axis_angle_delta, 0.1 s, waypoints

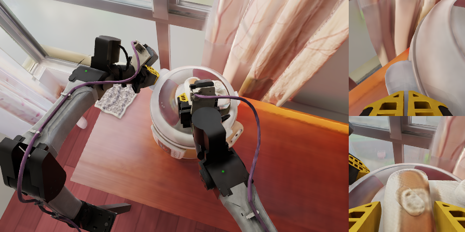R 419 26 301, 85 39 -35, 42 -91 0, 47. L 492 172 221, 53 -65 -54, -68 -71 18, 0. Camera 151 -2 839, 34 11 -93, 31 -95 0

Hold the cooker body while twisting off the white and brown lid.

right position: 0.1 -0.1 0.5; rotation: 0.04 -0.08 -1.00 11.3; gripper: 0.1
left position: -0.8 0.2 -2.9; rotation: 0.17 0.96 0.21 6.1
